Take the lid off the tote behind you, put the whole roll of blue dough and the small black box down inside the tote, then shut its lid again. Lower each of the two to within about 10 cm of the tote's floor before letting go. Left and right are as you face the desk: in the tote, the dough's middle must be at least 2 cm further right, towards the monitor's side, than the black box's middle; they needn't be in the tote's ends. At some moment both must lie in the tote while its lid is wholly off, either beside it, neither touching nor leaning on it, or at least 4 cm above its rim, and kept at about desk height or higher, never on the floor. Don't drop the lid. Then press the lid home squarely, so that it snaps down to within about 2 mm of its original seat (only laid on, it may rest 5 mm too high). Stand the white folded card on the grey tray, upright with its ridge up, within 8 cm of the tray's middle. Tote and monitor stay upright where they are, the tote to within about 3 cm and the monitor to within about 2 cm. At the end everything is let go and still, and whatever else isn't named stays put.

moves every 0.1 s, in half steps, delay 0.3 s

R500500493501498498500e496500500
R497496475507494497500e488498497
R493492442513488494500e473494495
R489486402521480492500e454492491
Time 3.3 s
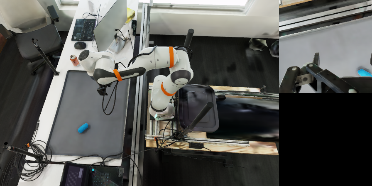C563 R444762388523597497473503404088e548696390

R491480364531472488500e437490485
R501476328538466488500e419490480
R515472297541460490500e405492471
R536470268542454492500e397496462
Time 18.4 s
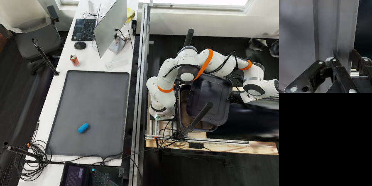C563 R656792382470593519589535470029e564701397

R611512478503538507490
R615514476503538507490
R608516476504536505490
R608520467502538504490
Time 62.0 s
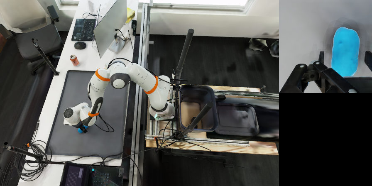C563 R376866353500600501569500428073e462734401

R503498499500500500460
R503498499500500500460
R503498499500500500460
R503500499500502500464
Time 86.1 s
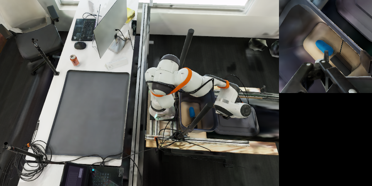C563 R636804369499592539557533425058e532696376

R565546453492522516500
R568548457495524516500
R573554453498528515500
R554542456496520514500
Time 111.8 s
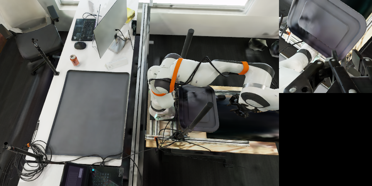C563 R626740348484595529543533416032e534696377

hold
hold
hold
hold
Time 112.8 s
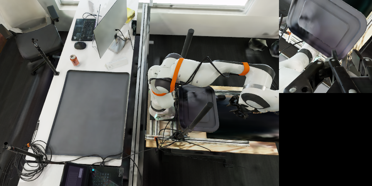C563 R625741344484594529539533414032e532696377

R266480353506546478500e359534474
R329494396499534490500e408526487
R208518358505558487500e368542498
R278516404504540489500e398536499
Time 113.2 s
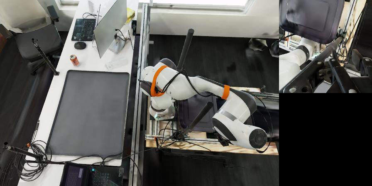C563 R593735311503593535516534407032e518698372

R224536412508548484500e378550509
R267538445507540485500e393548511
R343530467503526490500e429534509
R425518485500510496500
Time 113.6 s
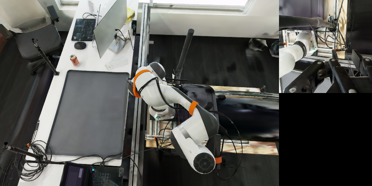C563 R556736292518592535492537407032e502703371

R485508493
R508504495497494510500
R509504496498494511500
R505504496498496511500
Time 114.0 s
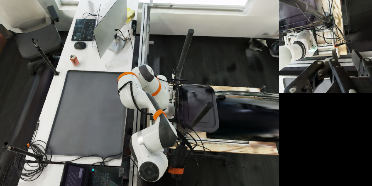C563 R531740287532588534481541411032e490708373

R499504497498498508500
R495502497
R494500499
R494500499
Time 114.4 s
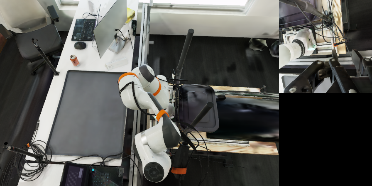C563 R532741287529589534482540410032e490708372

R496500500
hold
hold
R468512495501504498500e491504507
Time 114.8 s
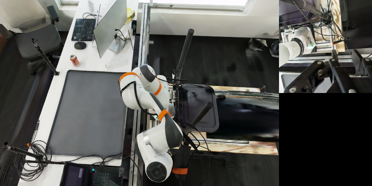C563 R532741286527590534481539410032e491708372

R384546484502518501500e477510519
R260594489505538508500e459518538
R290584493504532505500e461516535
R211620532507544504500e448522555
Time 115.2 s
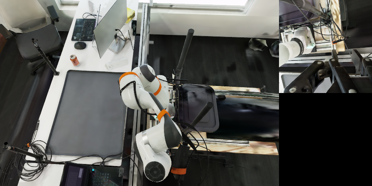C563 R529741286527590533479539410032e490708373

R307588527503530502500e465518539
R224630584509544508500e459522561
R309600565506530506500e471516545
R236638645513542510500e464522572
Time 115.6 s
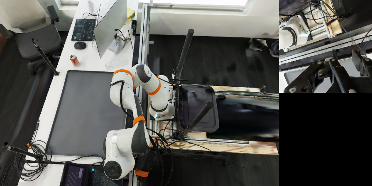C563 R490754288529590532460542418032e485710379

R320604609508530507500e475516553
R278634691515538507500e474520578
R358600636510524503500e483516555
R340618700514530504500e486518571
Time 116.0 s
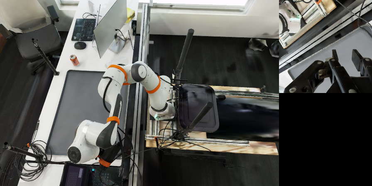C563 R451769305532590531442544431032e479713388

R360618719515528502500e489518573
R405594662511520502500e494512552
R444576618505512499500e497510540
R482548543e499504518
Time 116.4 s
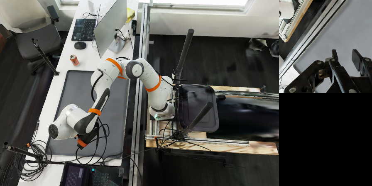C563 R422784335536588532430548447032e476716398

R499532502
R507526481502494504500
R509526477501494503500
R508526479501496503500
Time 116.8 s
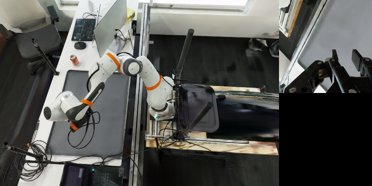C563 R411792358540586531426551456032e476718406

R507524481
R507520485
R505514491
R502508497
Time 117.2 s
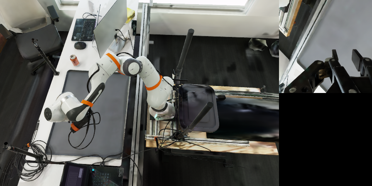C563 R411793356539586532426550455032e476718406

hold
hold
R498496503
hold
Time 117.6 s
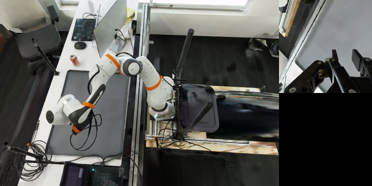C563 R412795355538586533426550454032e476718405

hold
hold
hold
hold
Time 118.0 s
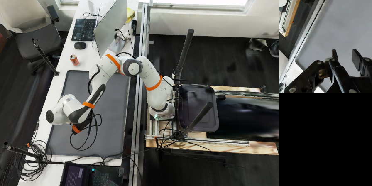C563 R412795355538586533426550455032e476718405

hold
R480514525e495506509
R428550604501506503500e483524532
R367602726504510505500e472550567
R386590702501508503500e474548563
R380634799501510498500e464576595
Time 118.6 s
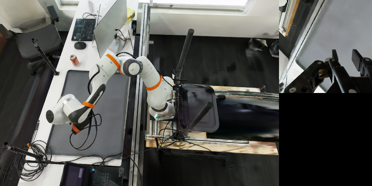C563 R410796357538586533425550456032e476718406

R422604705498506496500e469566572
R429646814506504494500e469590595
R456612721502502492500e472574570
R485648833511500486500e480596595
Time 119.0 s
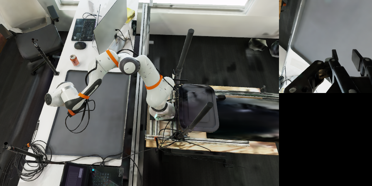C563 R393809395536586537421549464032e474722415

R498614734505498487500e484578570
R538640821514494480500e492596591
R534608716507494485500e493576566
R572620769512492477500e503588576
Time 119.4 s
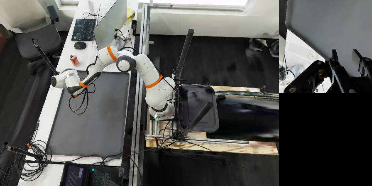C563 R387826442540581542422554470032e472731426

R552592674504494481500e499570553
R573592690507492476500e504576556
R563582647503492479500e503568546
R541566592502492485500e499554532
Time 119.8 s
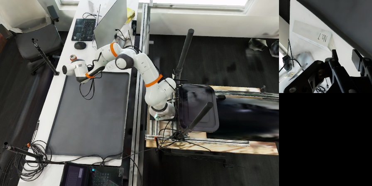C563 R396839486546574550427563474032e474740437

R515554537496494491500
R497542498494496494500
R487534483495496497500
R490534482495496497500
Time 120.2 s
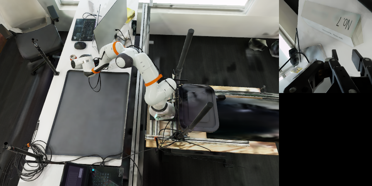C563 R407846510551567555433570476032e475745443

R493536484495498497500
R497534486495498497500
R498526492
R499514497
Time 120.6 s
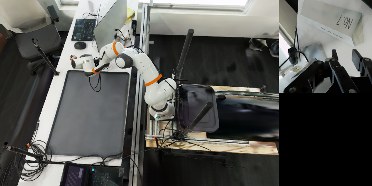C563 R406847510550567555434571475032e475747443

hold
R502494501
R504492500
R505494499
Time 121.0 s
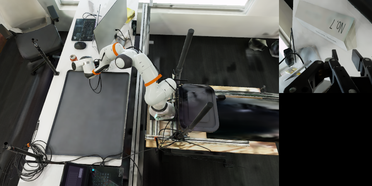C563 R405851509550567554435571473032e474749444

R507496497
R505498499
R505498499
R504500498
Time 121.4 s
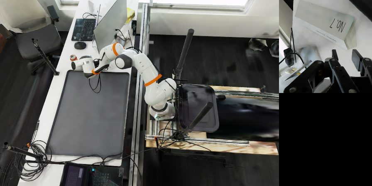C563 R405851509550567554435571473032e474750444

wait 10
R506510513496506500500
R513524524490512497500
R523540532489514496500
R523552535486516496500
R516550528488512497500
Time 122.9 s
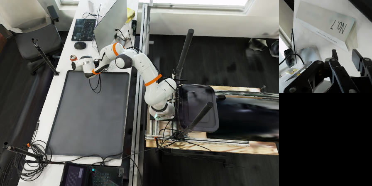C563 R406851509551567553435571473032e474750445

R514546520492508498500
R511540513494506499500
R508534510
R505530510
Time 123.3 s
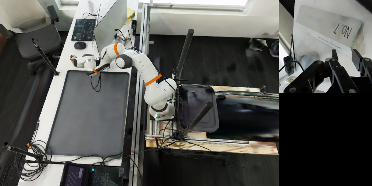C563 R411856513555568548435571473032e475754447

R504528512
R501524510
R501524510
R501526510
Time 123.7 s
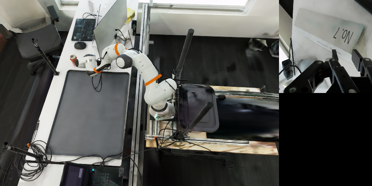C563 R414859514557568546435571473032e475756448

R503528511
R501528510
R498524511
R495522509
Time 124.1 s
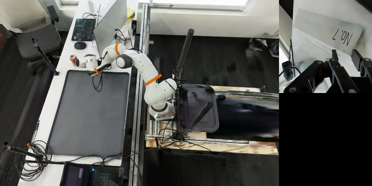C563 R415860515558568545436572474032e476756449

R491518507
R491518507
R491518507
R492516505
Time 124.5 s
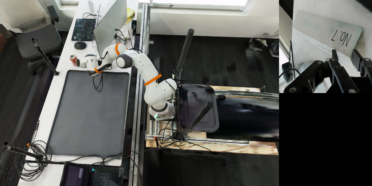C563 R416861515558568544436572474032e476757449

R493512503
R495506501
R494500499
R494498499
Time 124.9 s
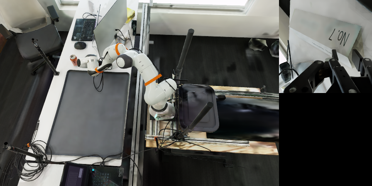C563 R416863516557569545435571473032e476757449

R496496500
R497496501
R501498503
hold
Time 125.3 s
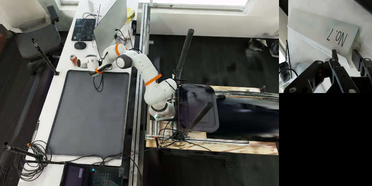C563 R415864516556569545435571473032e476758449

hold
hold
hold
hold
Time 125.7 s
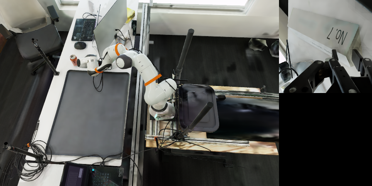C563 R415863516556569545434571473032e475758449

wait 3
R499492497
R497486493
R503488495
R510490495
R515494498
R520500498
R522500499
R520500498
R518500497
R515498495
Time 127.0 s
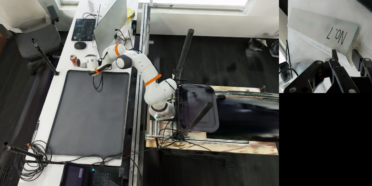C563 R415863516556569545434570473032e475758449

R512498496
R512498496
R511496497
R508494498
R505494499
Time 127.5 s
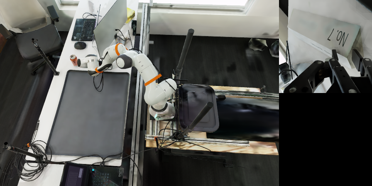C563 R416864516557569544435571473032e476758449

R501494498
R498494499
R496496500
R495498501
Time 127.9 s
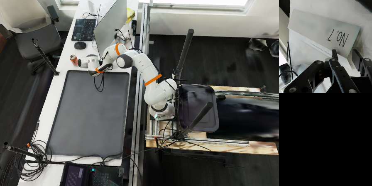C563 R418864516557569544435571473032e476757450

R495502501
R496502502
R497504501
hold
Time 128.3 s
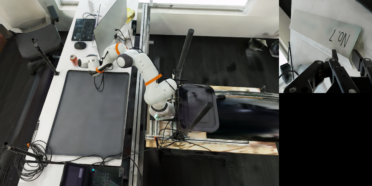C563 R418863516557569545435571473032e477756450

hold
R499502502500500500468
R499502502500500500468
R499502502500500500471
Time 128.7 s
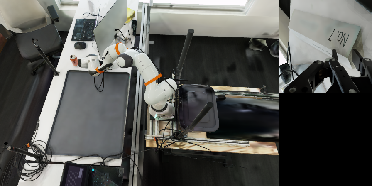C563 R418863516557569545435571473032e477756450

R499502502500500500480
R500502500500500500483
R500504500500500500485
R500504500500500500485
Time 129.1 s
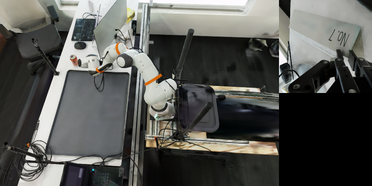C563 R417863516557569545435571473016e477756450

R500502500500500500485
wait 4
R499488497
R500474493501500498490
R500446481503500495490
R501420468503500490490
R506402450505500487490
R511396434507500485490
R515402420505502484490
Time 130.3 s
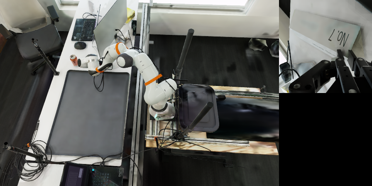C563 R416861515556569545434571473015e477755449

R520410412506502483490
R521418410506502483490
R523422411508502484490
R524440437505504487490
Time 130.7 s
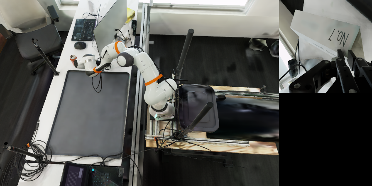C563 R415850507558566547438574474014e477748446

R523454462503504490490
R522468483501504494490
R520474491501504494490
R519478492500504496490
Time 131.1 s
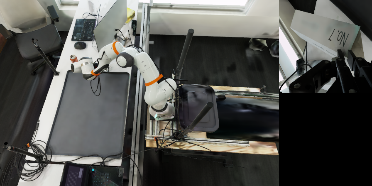C563 R416843496561562549442577475014e476743442

R516478493500504496490
R513480494
R508484498
R505490499
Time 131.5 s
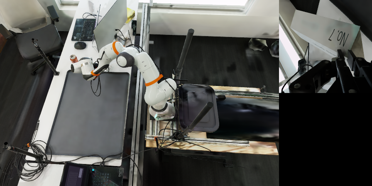C563 R417842495562561549442578476014e476741442

hold
hold
R497502501
R496502500
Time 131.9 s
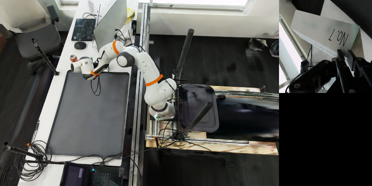C563 R418839495564561548443579477014e477739441

R496502500
R496502500
R496502502
R496502502
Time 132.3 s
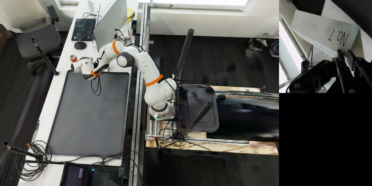C563 R419839495564560548443579477014e477739441

R496502502
R496502502
R496502502
R496502502
R496502502
R496502502
R496502502
R497502501
hold
R497504501
R497504501
R489498472497494501490
R483492443495490504490
R484490441495490504490
R484486425495486504490
R488480418494482506490
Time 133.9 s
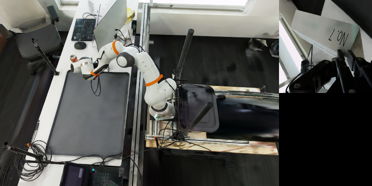C563 R418839494563560549443579476014e477739440

R489476409494480506490
R498478429497484505490
R499478427499484506490
R497480424498484508490
